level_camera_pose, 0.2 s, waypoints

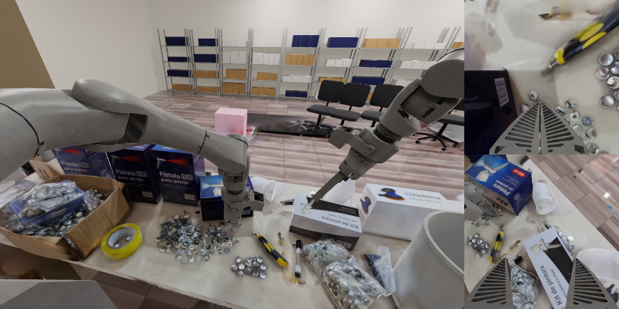R 315 412 476, -22 94 26, 76 0 65, 119. L 17 617 486, 2 98 17, -8 17 -98, 0. Base. Camera 635, 0 51 86, 100 -1 0
R579603369478594526576500565119 L504654372502598517492517402000 B500500500

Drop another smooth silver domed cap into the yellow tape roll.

L506654370
